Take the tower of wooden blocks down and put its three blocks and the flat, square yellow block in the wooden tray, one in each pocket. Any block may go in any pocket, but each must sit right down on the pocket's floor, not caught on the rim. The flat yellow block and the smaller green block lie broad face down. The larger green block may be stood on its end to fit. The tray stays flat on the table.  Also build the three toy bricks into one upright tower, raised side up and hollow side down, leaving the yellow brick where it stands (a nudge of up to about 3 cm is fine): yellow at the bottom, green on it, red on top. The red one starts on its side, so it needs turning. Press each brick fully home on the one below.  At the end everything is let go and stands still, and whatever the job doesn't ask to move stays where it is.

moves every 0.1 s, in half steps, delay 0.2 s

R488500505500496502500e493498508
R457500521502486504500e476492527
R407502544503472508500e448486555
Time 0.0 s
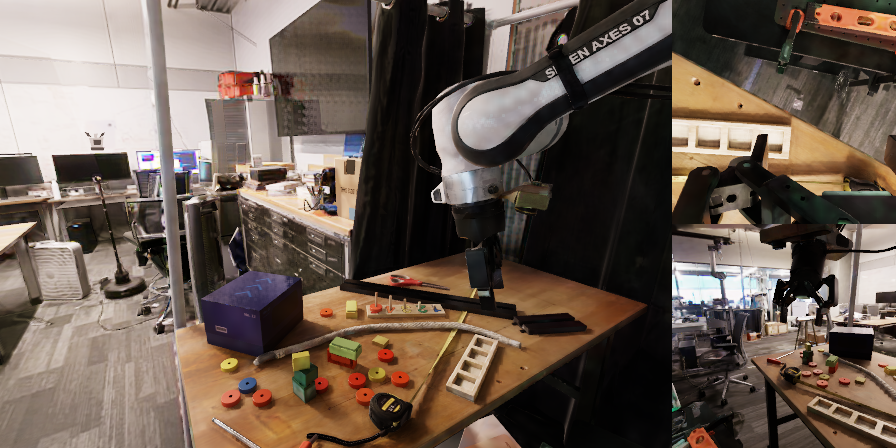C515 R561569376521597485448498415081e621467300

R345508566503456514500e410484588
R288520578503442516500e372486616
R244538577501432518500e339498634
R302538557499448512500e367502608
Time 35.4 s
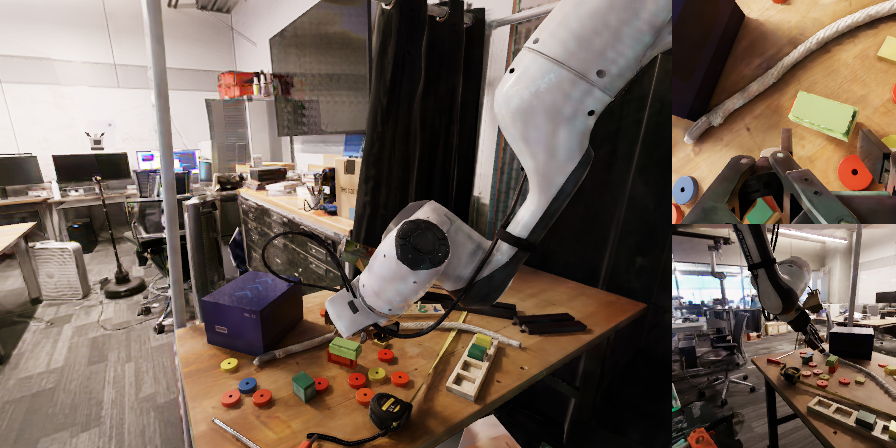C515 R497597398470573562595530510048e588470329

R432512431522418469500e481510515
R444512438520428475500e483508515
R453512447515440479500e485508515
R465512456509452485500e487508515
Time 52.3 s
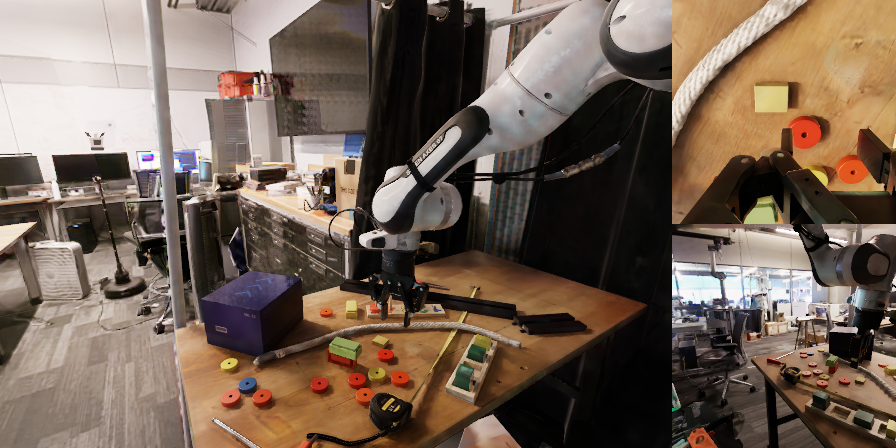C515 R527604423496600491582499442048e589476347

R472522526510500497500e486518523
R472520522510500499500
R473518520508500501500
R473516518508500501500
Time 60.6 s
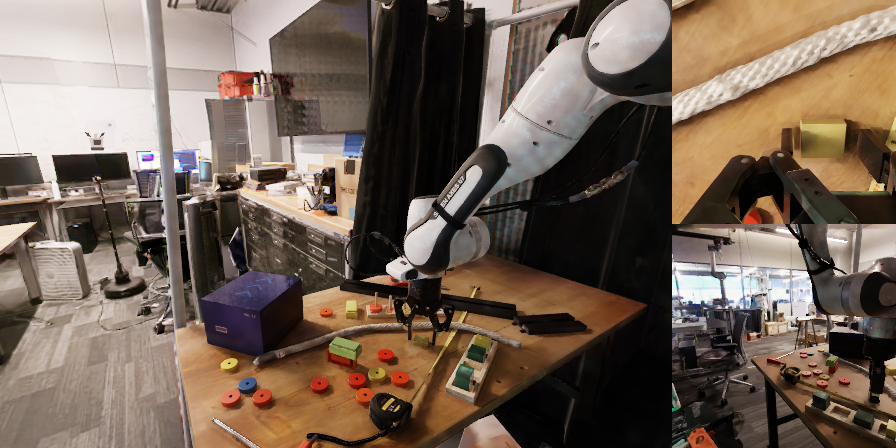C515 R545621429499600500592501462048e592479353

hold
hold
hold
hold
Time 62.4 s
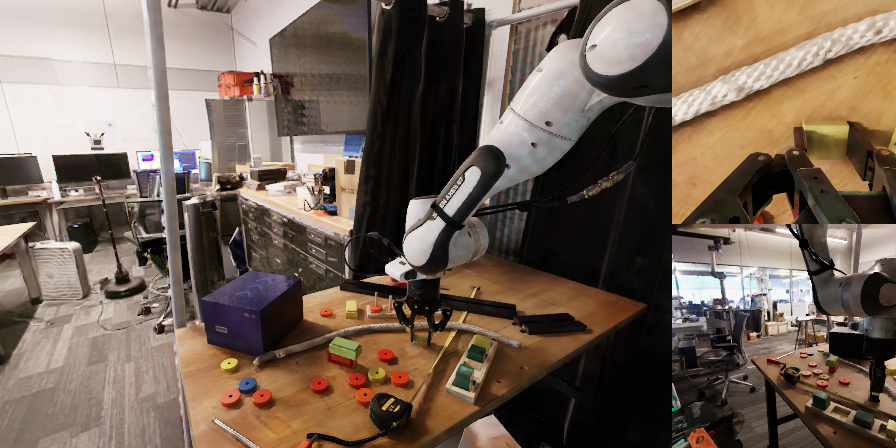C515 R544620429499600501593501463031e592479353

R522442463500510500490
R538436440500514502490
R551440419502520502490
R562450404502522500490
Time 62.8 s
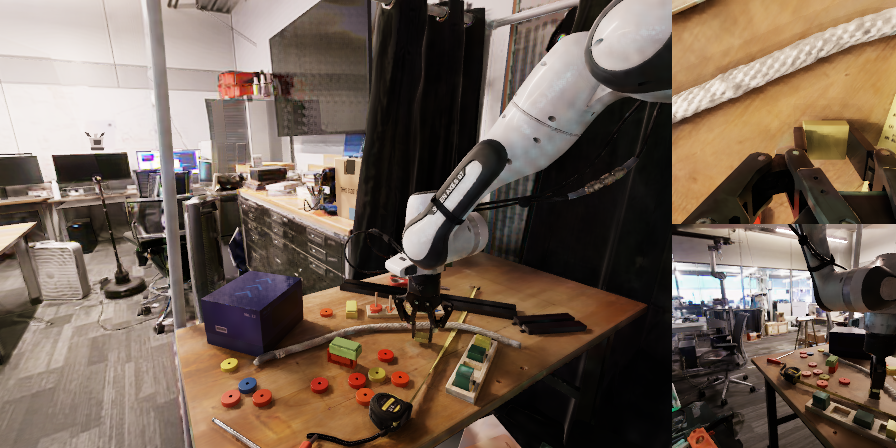C515 R546616428500600500592500461031e593477349

R567456396502524500490
R565462398502522502490
R554468415504518502490
R547478427504516502490
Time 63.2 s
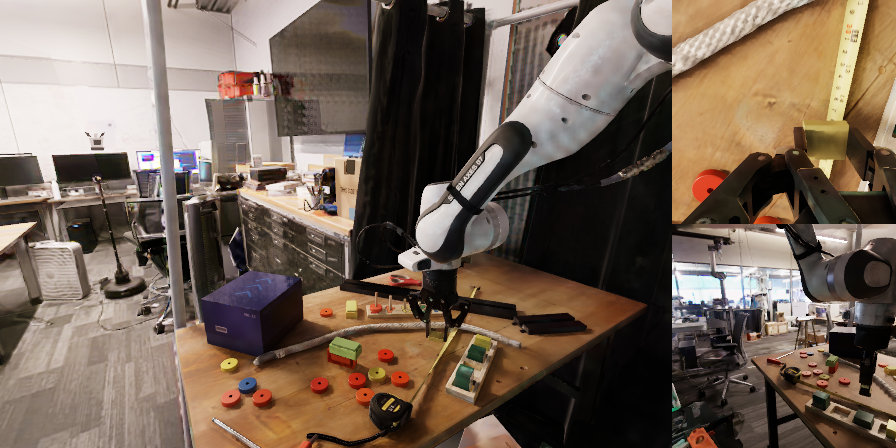C515 R553611417501600498588499453031e596471339

R540488438506514502490
R535494448506514502490
R531496456506512502490
R526496464506512502490
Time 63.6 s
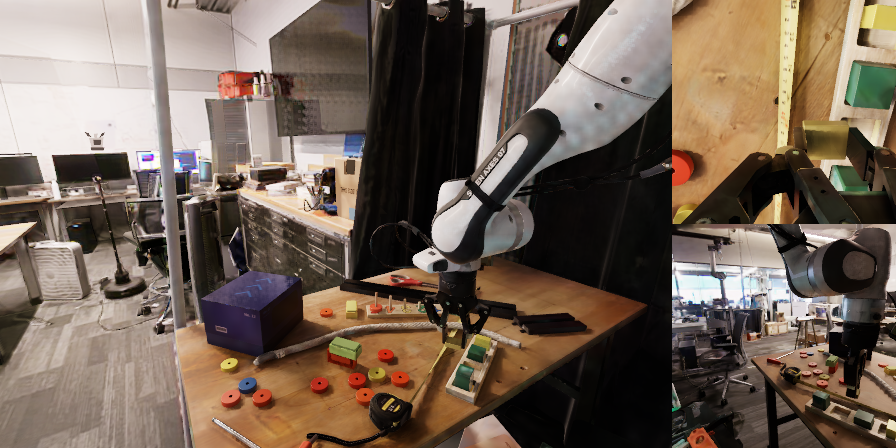C515 R559610408501600498586498448031e598468330

R522494469506510504490
R520494473508510505490
R520494475508508505490
R520494477508508503490
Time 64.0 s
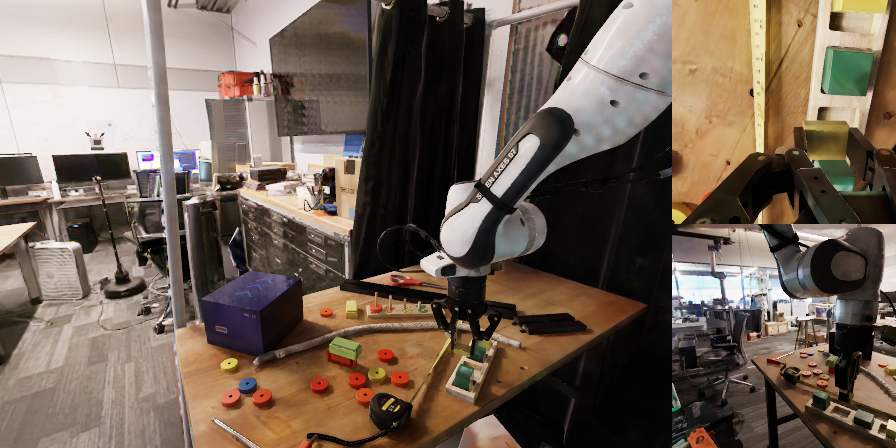C515 R561610404501600497584498446031e599467327

R517494479508508503490
R515494485506508502490
R513494489506506502490
R509494493506506502490
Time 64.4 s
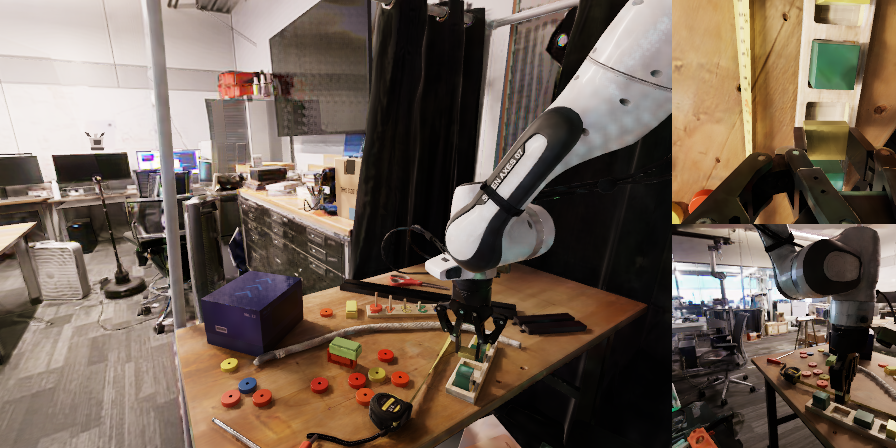C515 R562610402501600497583498445031e600467325

R509494493506506504490
R509494493506506504490
R509494493506506502490
R508494495506504502490
R504494494
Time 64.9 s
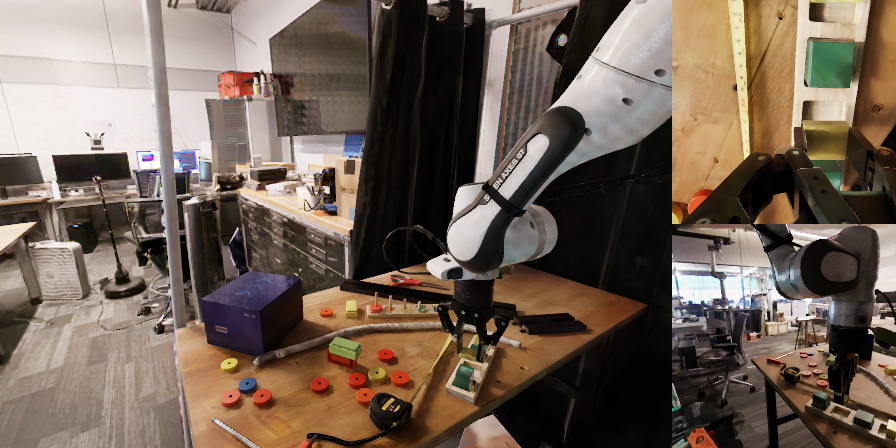C515 R563610401500600498582499443031e600467324

R500496496
hold
hold
hold
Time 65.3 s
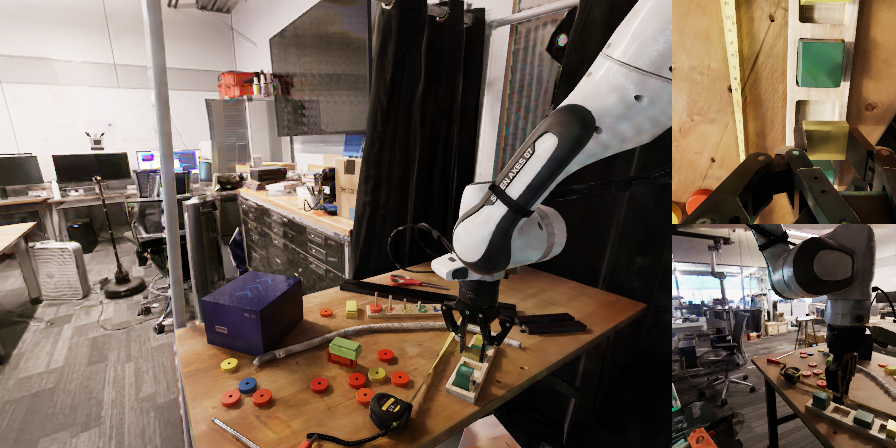C515 R564609400500600500582501442031e601466322

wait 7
R498516502
R500526502
R500532500
R502530500
R502528500
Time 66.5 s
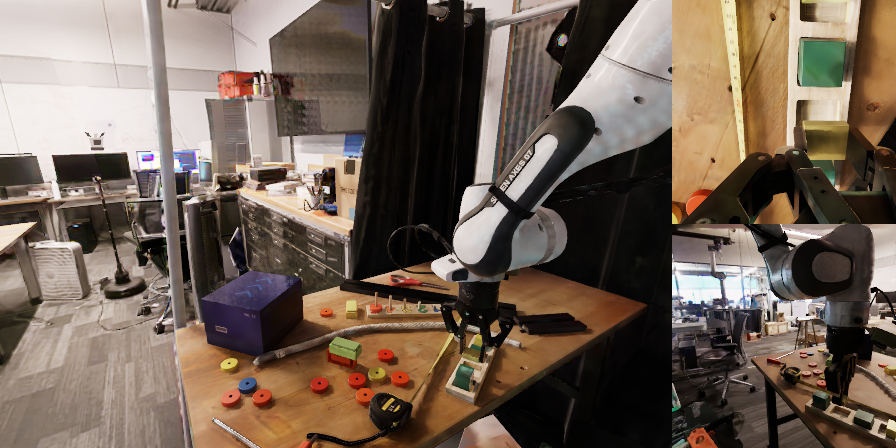C515 R564611400499600500581501442031e600467323

R502524500
R502524502
R504518502
R504518502
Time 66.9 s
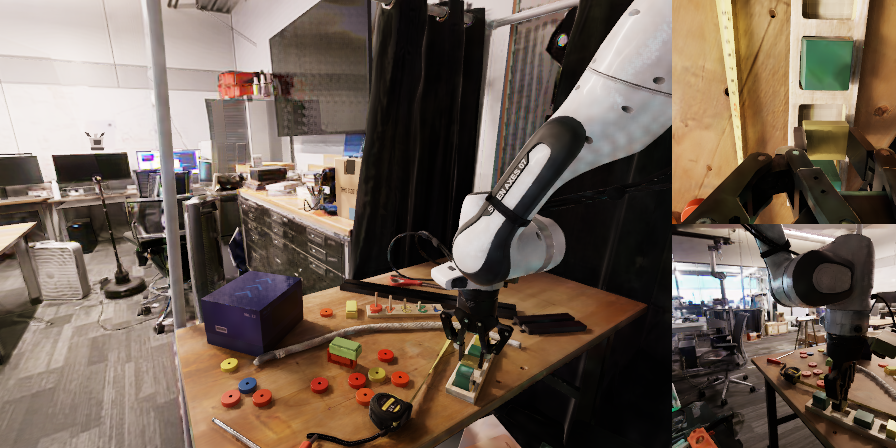C515 R563615400498600500581501442031e600467326

R504518504
R504514504
R506510504
R506506504
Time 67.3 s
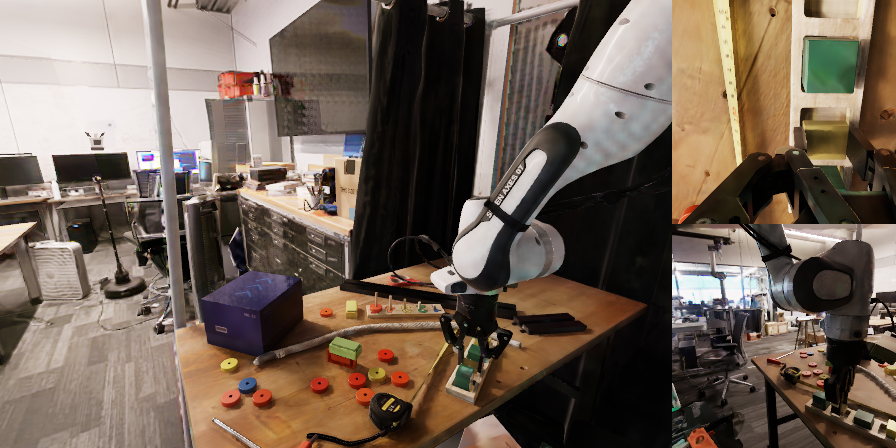C515 R563617400498600500581501441031e599468329

R506502504
R504502504
R504502504
R504502504
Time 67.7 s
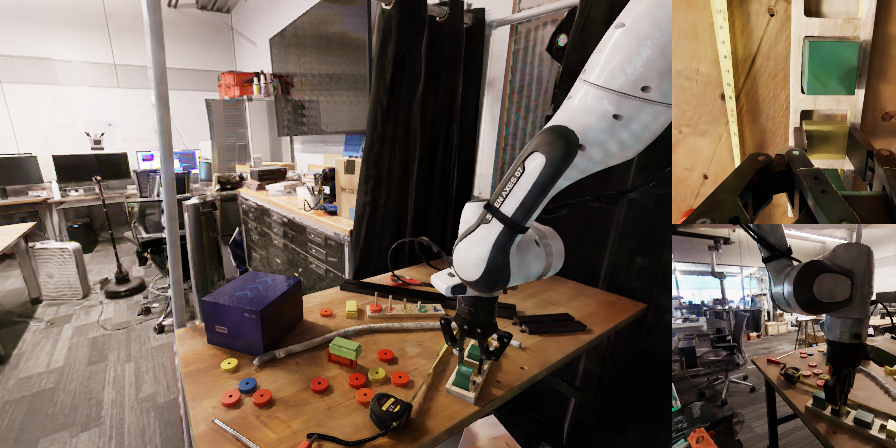C515 R563618400499600500581501442031e599468329

hold
hold
hold
hold
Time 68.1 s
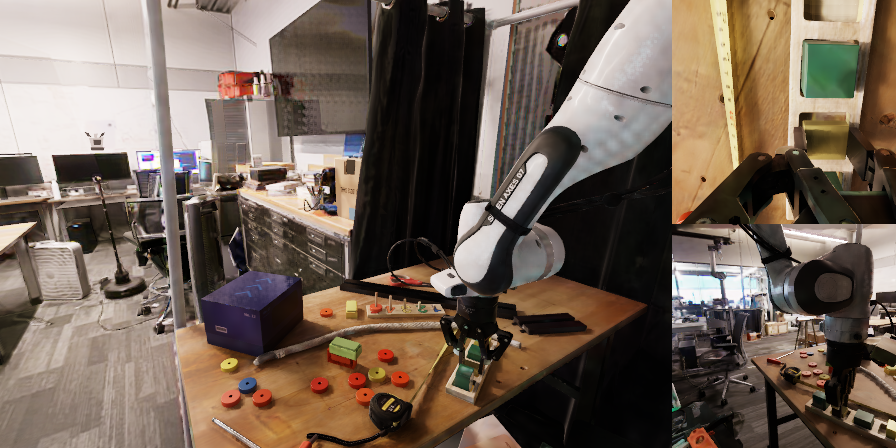C515 R564618401500600500582500442031e599468330

hold
R500500500500498500523
R500498500500498500523
R498474500500502500523
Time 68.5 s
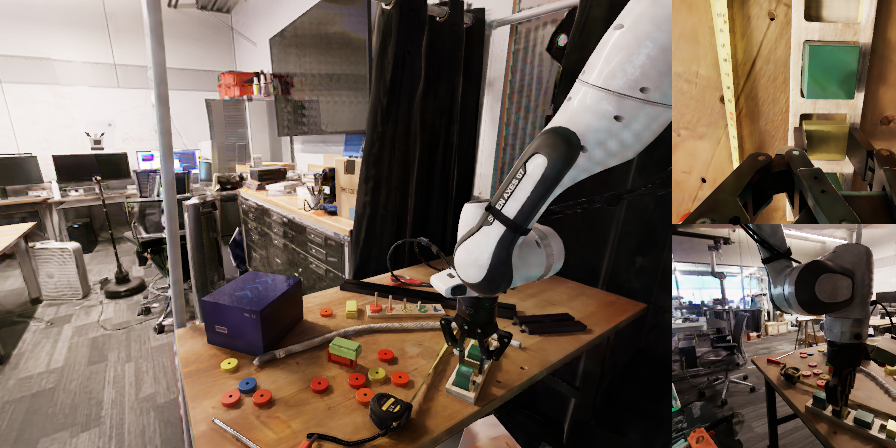C515 R564618401500600500582500442031e599468330

R498448500500506500516
R482428501500522500508
R466414496500538500500
R442418494498550500500
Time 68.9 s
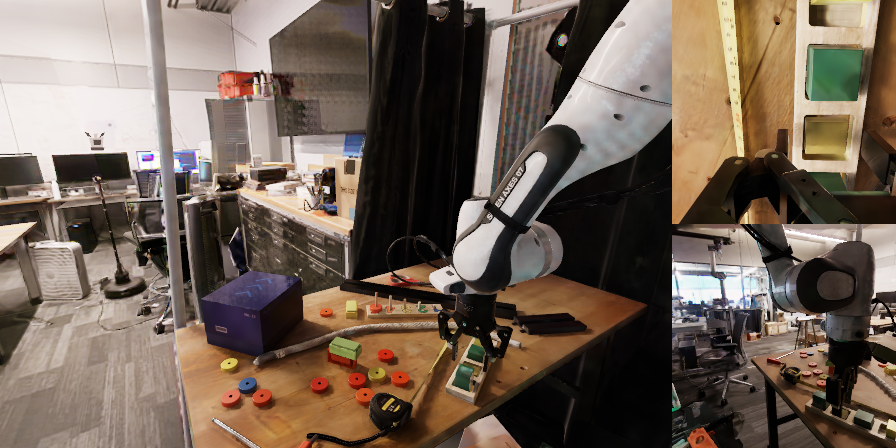C515 R563613403500600501578501438054e599468327

R425428489498554500500
R413444488496554502500
R408458490496556502500
R406470492494556502500
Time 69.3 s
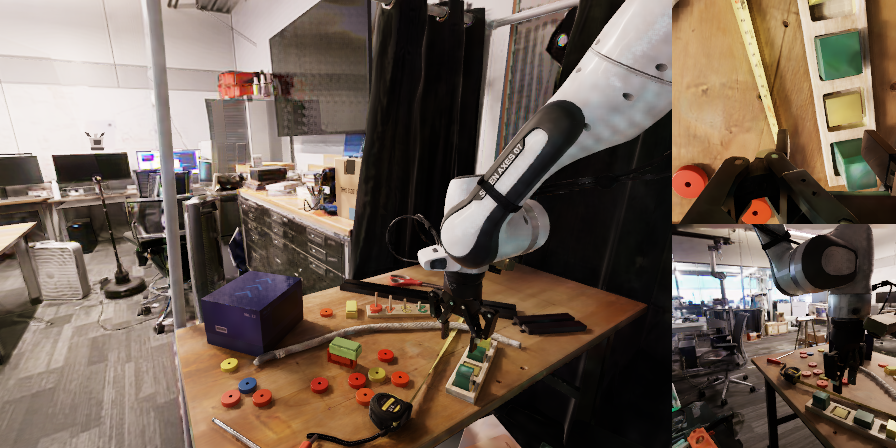C515 R555605405500600503562502422054e599467323

R404478494494556502500
R402486498494556502500
R404492500492556501500
R404494502492556499500
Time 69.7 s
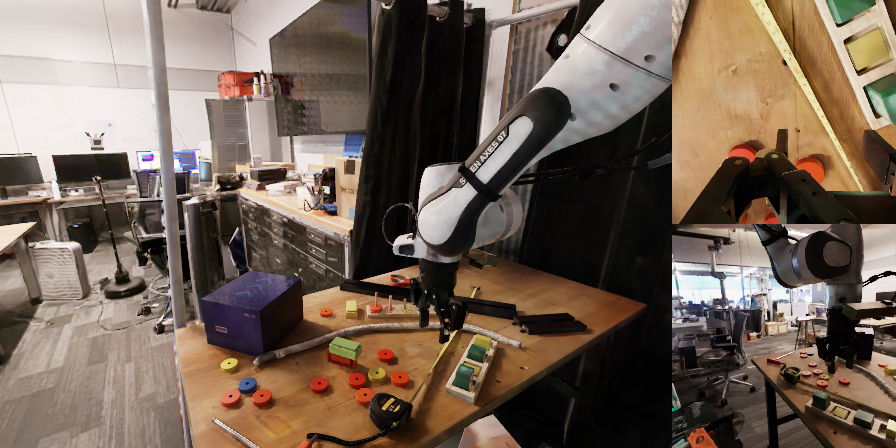C515 R541600405499600503537503407054e597467324

R406496504492554499500
R404496504494554498500
R404494504494554498500
R404494504494554498500
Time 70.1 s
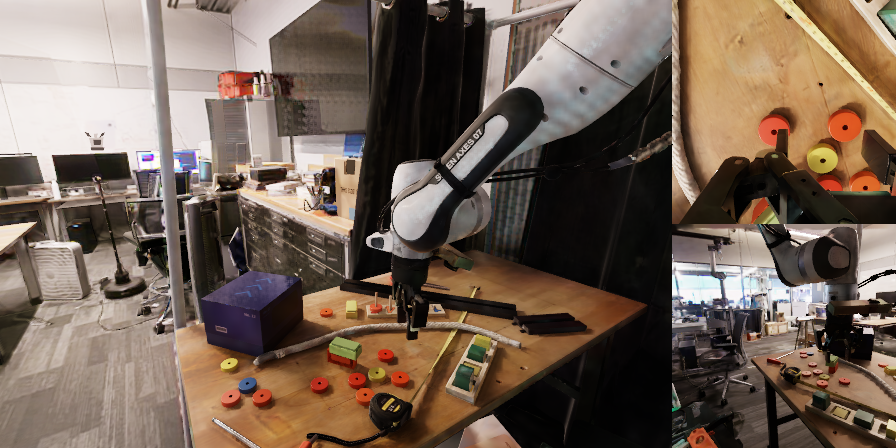C515 R526599407499600503505503400054e593469331

R404494504494554498500
R408496502494552498500
R418498501494546498500
R430500499494540498500
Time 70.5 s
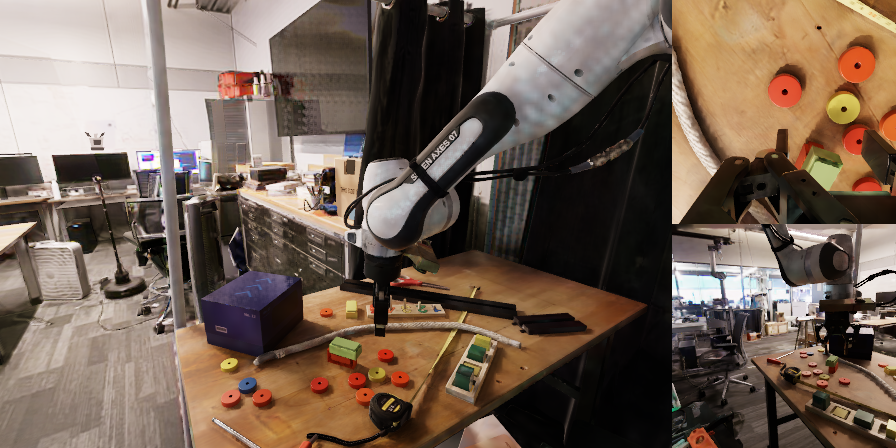C515 R512598409498600503478502403054e589472337

R456502499494526496500
R466504498494518496500
R472506498496514496500
R474506496496514496500
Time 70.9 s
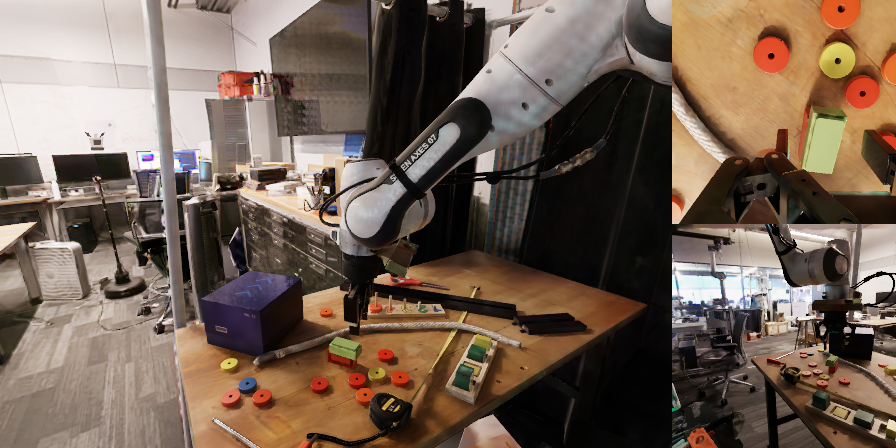C515 R505599410498600502464501407054e586475342

R476506494496512496500
R478506493496510496500
R480504493496508494500
R480504493496508494500
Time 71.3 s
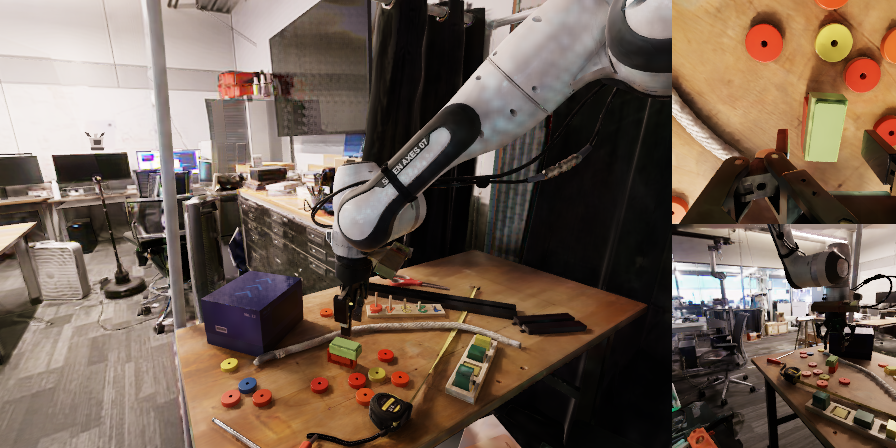C515 R501600411498600501458500409054e584476344

R480504493498508494500
R487502491498506496500
R493500491498502496500
R497498492
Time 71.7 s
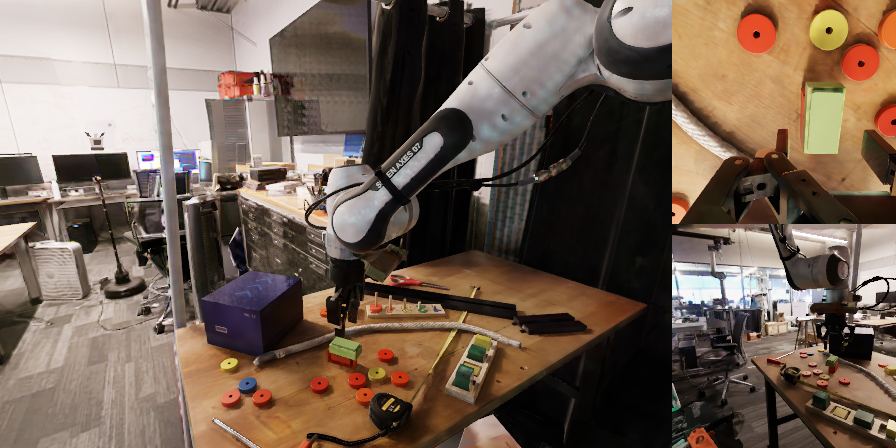C515 R499601411498600501454500411054e583478345

R499496492
R499496490
R499496490
R499496490
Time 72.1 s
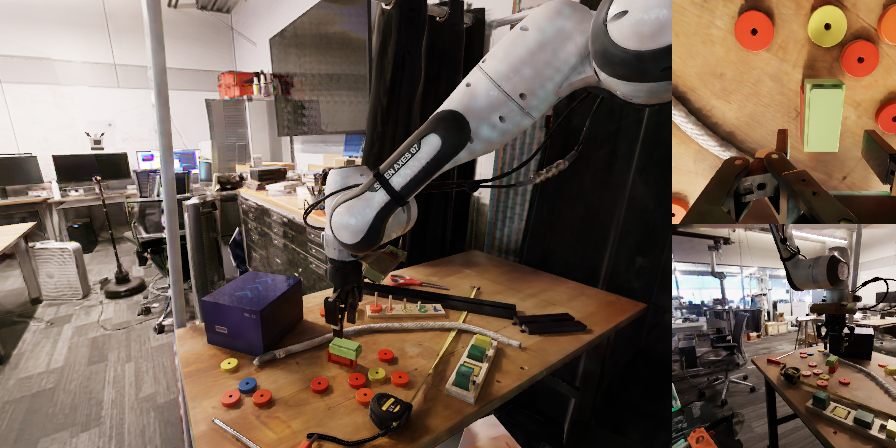C515 R499601411498600501454500411054e582478346

R501496492
R502498496
hold
hold
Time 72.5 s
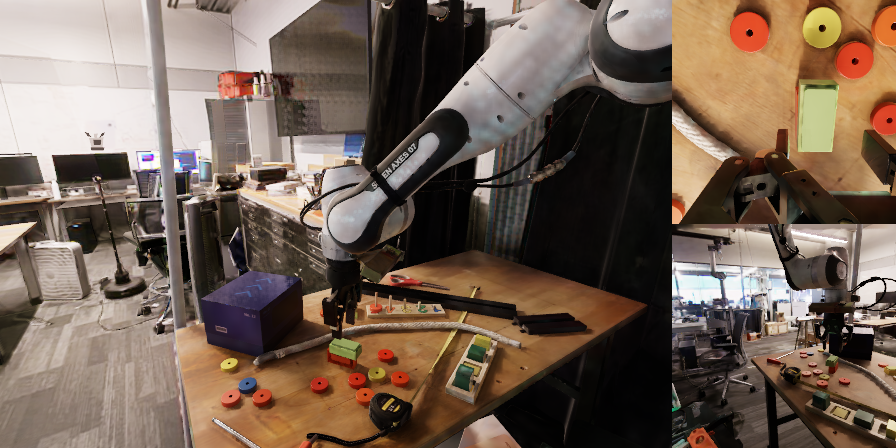C515 R498601410500600501454501411054e582478345

hold
hold
hold
hold
